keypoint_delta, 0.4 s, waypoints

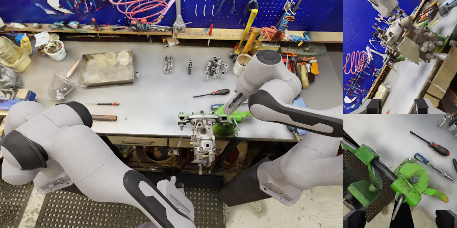R 283 756 434, -3 100 0, 72 2 69, 78. L 26 784 120, 7 33 94, 49 81 -32, 35. Camera 1077, 1 89 45, 100 -1 0

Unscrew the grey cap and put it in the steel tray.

R500500500497500497503500503 L612519496487426530478436498
